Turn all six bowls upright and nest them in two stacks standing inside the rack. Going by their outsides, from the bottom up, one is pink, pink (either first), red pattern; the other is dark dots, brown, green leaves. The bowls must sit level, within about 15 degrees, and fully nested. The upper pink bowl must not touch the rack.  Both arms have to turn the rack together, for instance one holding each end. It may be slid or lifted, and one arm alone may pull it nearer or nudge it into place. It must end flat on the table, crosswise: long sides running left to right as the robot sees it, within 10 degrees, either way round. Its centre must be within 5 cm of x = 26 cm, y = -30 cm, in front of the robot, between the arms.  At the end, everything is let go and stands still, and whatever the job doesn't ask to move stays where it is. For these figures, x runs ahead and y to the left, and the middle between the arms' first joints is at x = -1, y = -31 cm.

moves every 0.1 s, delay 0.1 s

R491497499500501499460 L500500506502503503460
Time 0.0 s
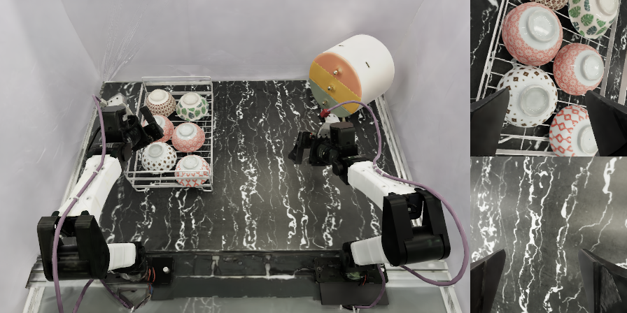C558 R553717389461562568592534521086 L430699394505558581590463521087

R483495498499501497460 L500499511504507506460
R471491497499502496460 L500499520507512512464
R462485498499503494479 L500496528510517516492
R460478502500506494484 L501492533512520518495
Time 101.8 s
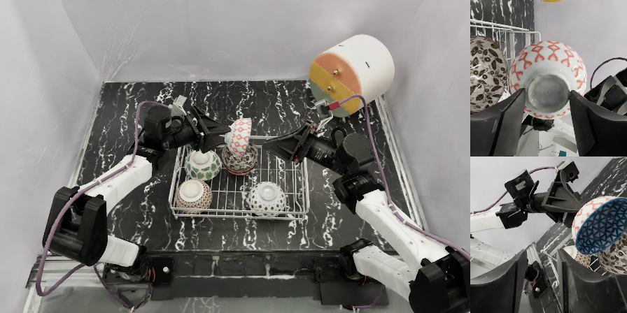C558 R517660366413489548528568568035 L491682383583519553521402502049

R489490513506503502500 L489454501509494482490
R491492511506502501500 L491456502510495486490
R492491509505502501500 L493459504512496489490
R491492508505501501500 L492462504511496490490
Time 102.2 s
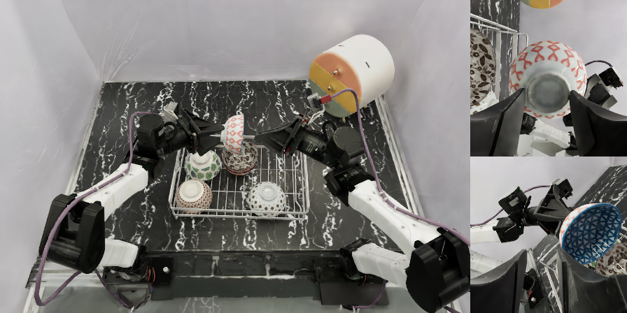C558 R513659370414487549529566569035 L489679382582513556510401508049

R491495508504501501500 L492465504511496491490
R492496507503500501500 L493465503511496491490
R492495507503500501500 L493465503512496492490
R492494506504500501500 L493464503513496492490
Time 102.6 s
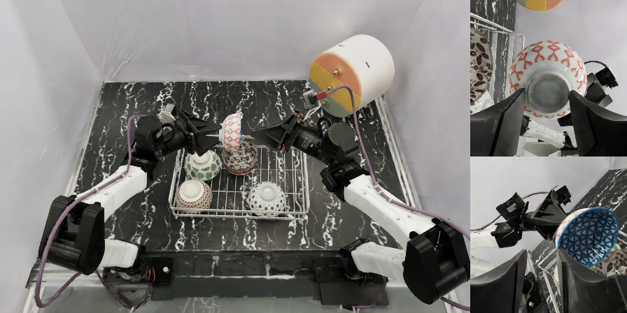C558 R511659373414487549529566569035 L487679382581512558506401511049

R493494504504500501500 L493464503513495493490
R495495502504500501500 L494464504513496493490
R497495501503500501500 L495465504514496494490
R498495499503500501500 L496465504514497495490
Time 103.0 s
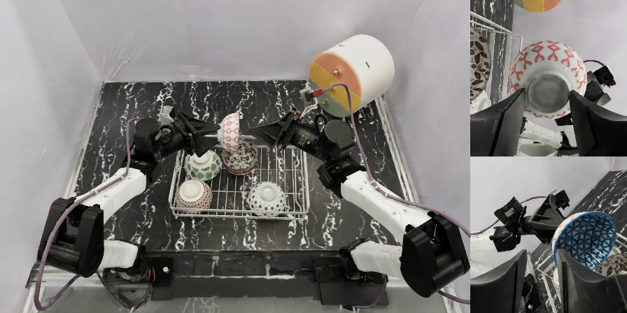C558 R510659374414487549529566569035 L487679381580511559504401512049

R498495499503500501500 L496466504514497495490
R498496499503500501500 L496467504514497495490
R498496499503500501500 L497468504513498496490
R498496499 L498473503512499497490
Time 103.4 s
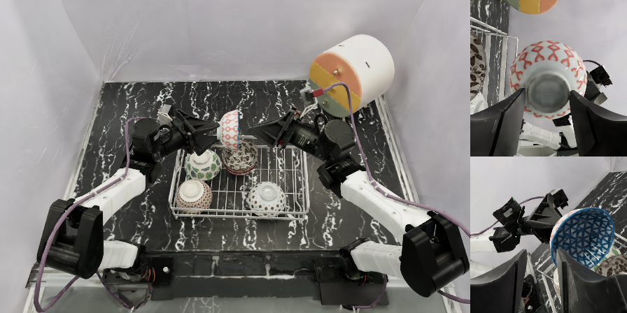C558 R510658374414486549529566570035 L486676382579507561502400509049

R499498500 L499480502509499498490
L500485502507500498490
L500489502505500499490
L501492502
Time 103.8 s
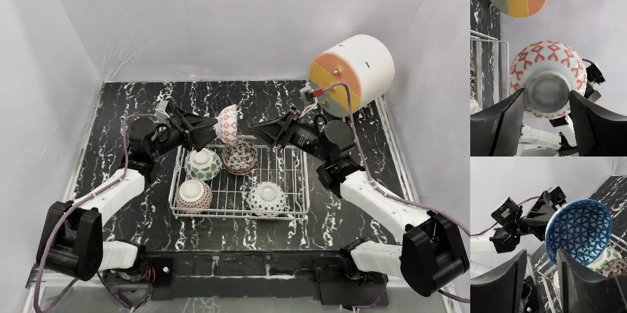C558 R509657374414485548528564571035 L486672382579501562500400502049

L501495502
L501497501
hold
L501503500
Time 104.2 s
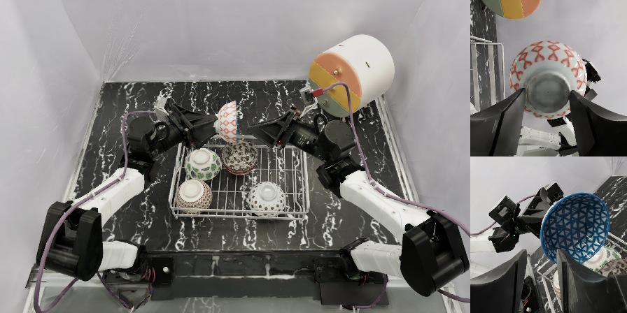C558 R509657374414485549529564571035 L486670383579499562499400499049

L500503500
L500503500
L500503500
L500503500
L500503500
L500503500
L501503500
L500503500
L500503500
L500503500
L500502500
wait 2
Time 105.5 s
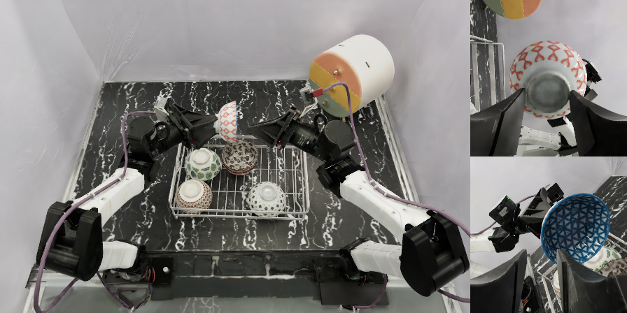C558 R509657374414485549529564571035 L486670383579499562500400500049

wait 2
R496500502
R492500503
R486501506500498500500
R482500506
R486498505
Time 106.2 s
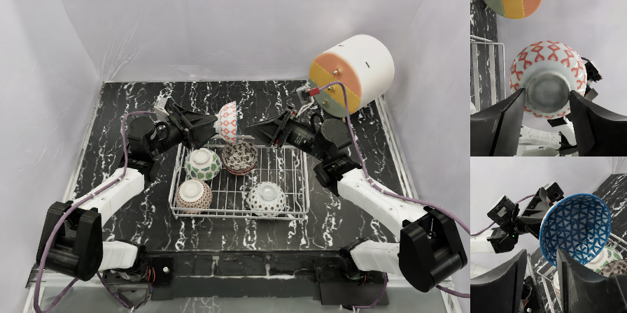C558 R507659375413486548528565570035 L486670383579499562500400500049

R488495502502499501500
R490492500503499502500
R490492501504499502500
R489494501503499502500
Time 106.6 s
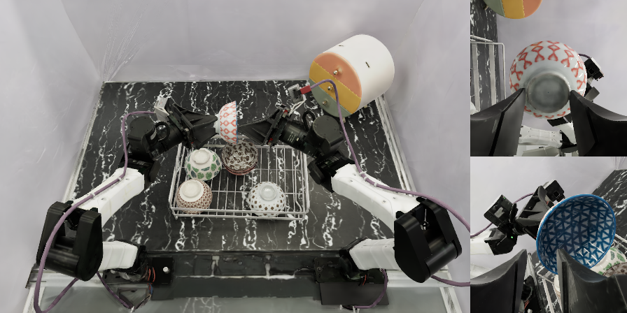C558 R503659376412487546527566570035 L486670383579499562500400500049

R492495501503500502500
R492494500503500502500
R492492499503500502500
R493492500503500502500
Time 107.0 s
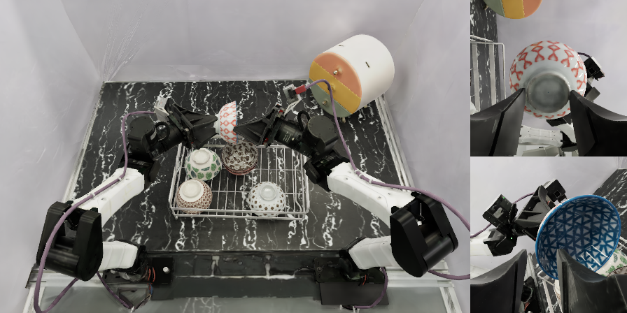C558 R500660377412486546526566570035 L486670383579499562500400500049

R495493500503501501500
R498494500503501501500
R499494500
R499494499
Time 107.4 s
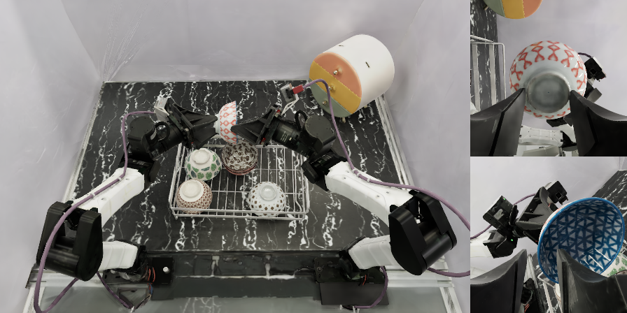C558 R499660377412486546527566571035 L486670383579500562500400500049

R499494499502500501481
R499494499502500501481
R500495499502500501486
R500497499
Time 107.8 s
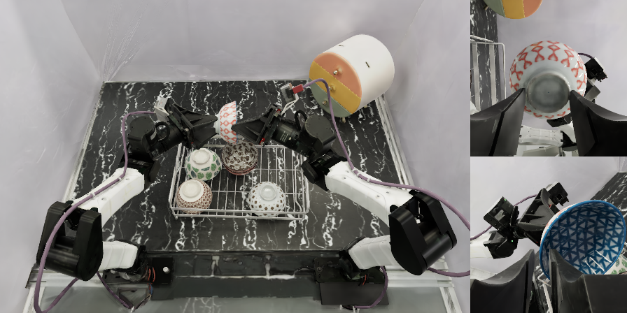C558 R499659377412485546527565571017 L486670383579500562500400500049

hold
hold
hold
R500501500499500500491
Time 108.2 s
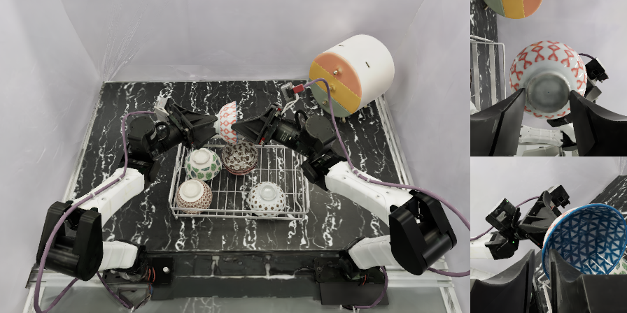C558 R499658377413484546526564572017 L486670383579500562500400500049

R500501500499500500491
R500501500499500500494
hold
hold
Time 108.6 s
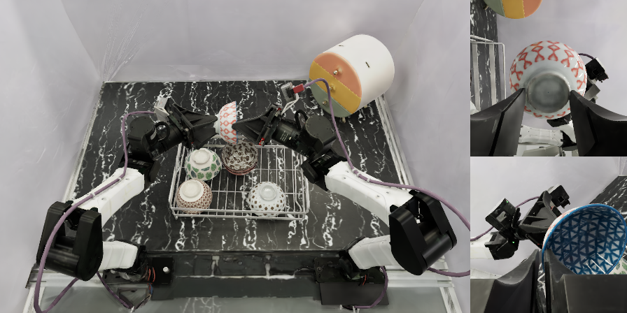C558 R499658377413484546526564572007 L486670383579500562500400500049

hold
R500501500499500500493
R500501500499500500493
hold
hold
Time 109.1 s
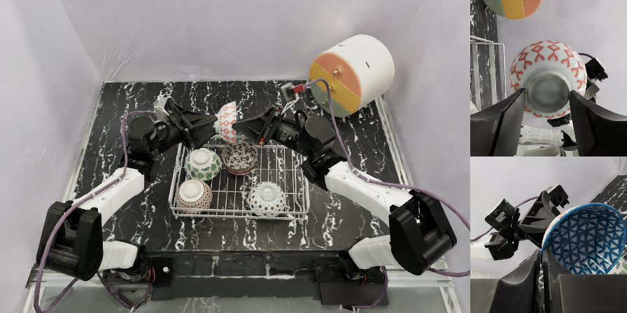C558 R499658377413484546527565571004 L486670383579499562500400499049

hold
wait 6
L501501500499500500523
L501501500499500500523
L501501500499500500520
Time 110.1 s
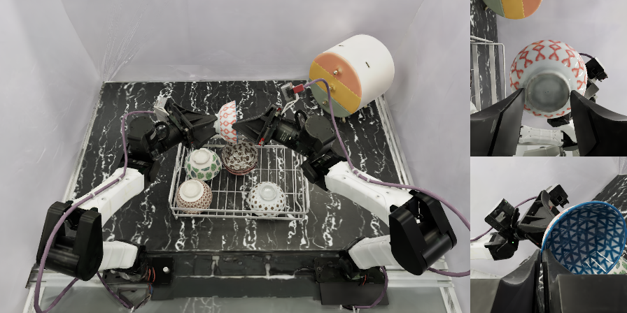C558 R499659377413485547527565571004 L486670383579499562500400499060

R500498499
R500496499
R501496499
R501496499
R501496499
R501496500
R501496500 L491501501
R501497500 L482501500
R500498500502500497497 L474503498499500508500
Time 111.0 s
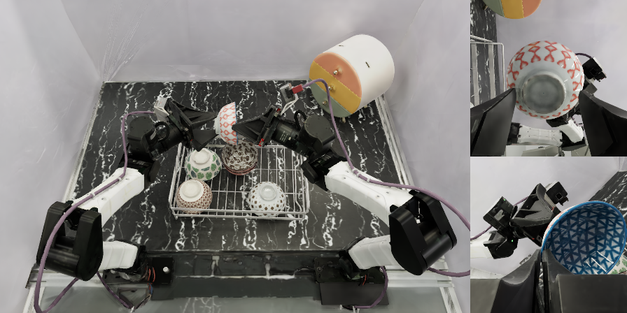C558 R499659377412486546527565571004 L484670383578499562499400500071

R499501500502500492497 L469505494498501516500
R497506500502500484497 L471508487498503523500
R495508500501500477497 L474510483498505527500
R494508499501500473497 L476521481496505529500
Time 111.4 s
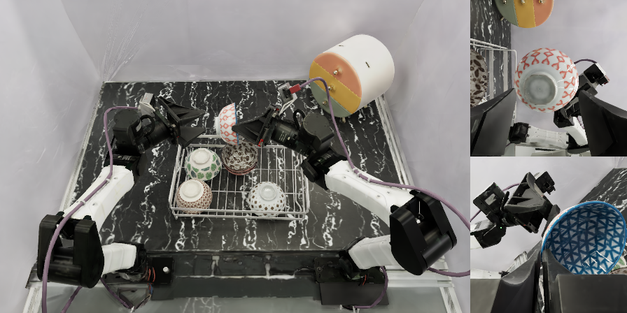C558 R498661378411494546533561572004 L474668384575510565514401498071

R495511497501500470497 L476532480492505531500
R497519497500501468497 L475536478491505531500
R499526499499503466497 L474534477492505531500
R500532501498504465497 L473533477493504532500
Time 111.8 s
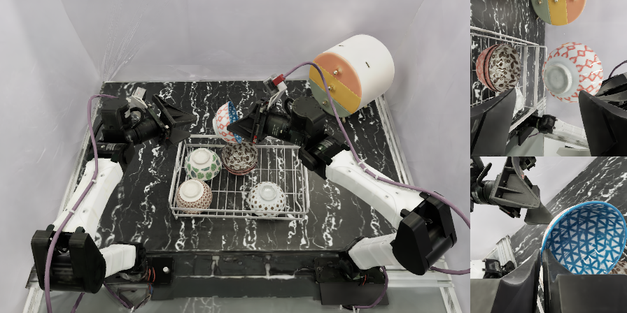C558 R495659376411512544544549575004 L467673381571533562541409501071

R500538503497504464497 L472533478493503532500
R502542503497504463497 L471532479493502532500
R504541502497504463497 L470532480493501532500
R506538501498504463497 L468532481492501532500
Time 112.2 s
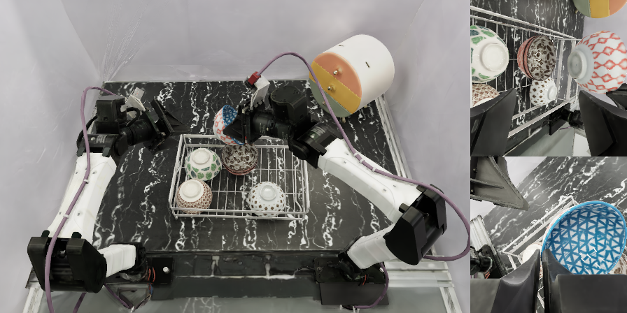C558 R491666377419537545557534575004 L460678376560553560565424503071

R507536500499503464497 L468531482492501532500
R508535500499503464497 L469529482493502532500
R510536499499503464497 L469528482493502532500
R511536499499503463497 L470526481494502532500
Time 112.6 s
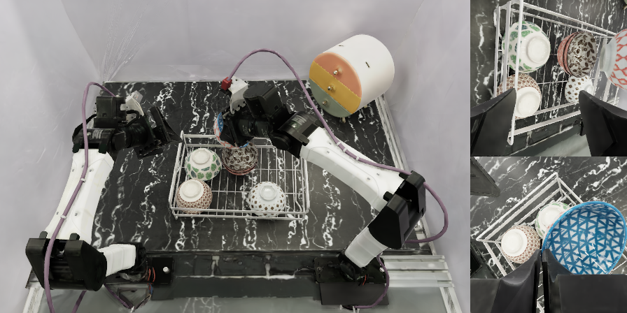C558 R488672377433558546565516575004 L451684373542570558584446506071

R513536498500503463497 L470525482494502532500
R515535498500503463497 L469523483494501532500
R518534498500504464497 L469521483495501531500
R520527498500504470497 L475516486496501524500
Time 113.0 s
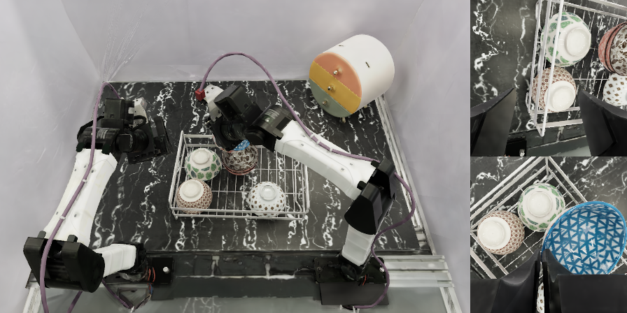C558 R486679377448572547566499575004 L444690370524580554595468506071

R522524498500504472497 L476514487496501522500
R523520497500503474497 L479514487496500519500
R521516498500503476497 L481514486496500518500
R520515498500502478497 L483515486496500516500
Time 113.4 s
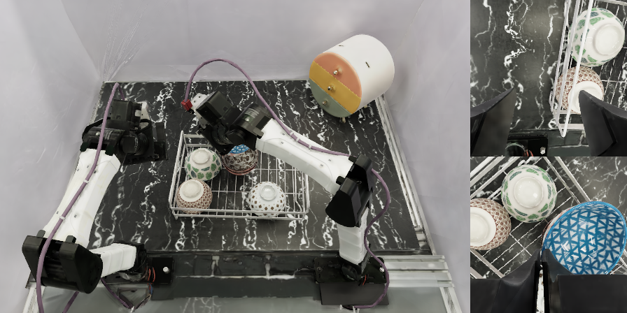C558 R485685378464580548566485574004 L439692368507584554599488505071

R521513496500502481497 L486514487495500512500
R522513496500502482497 L489513488495500509500
R522512497500503483497 L492511489495500506500
R520512498500502484497 L495511489495501504500
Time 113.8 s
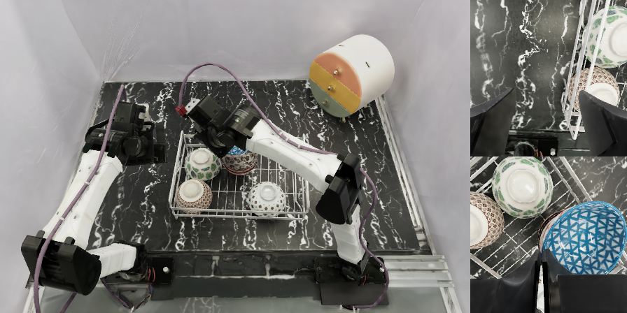C558 R485688377471583548564480574004 L436692368500584554600496506071

R519514498500502483497 L496511489495501503500
R519512497500502484497 L497511490495501503500
R519508497500502486497 L497509491496501502500
R519504497500502488497 L498505493
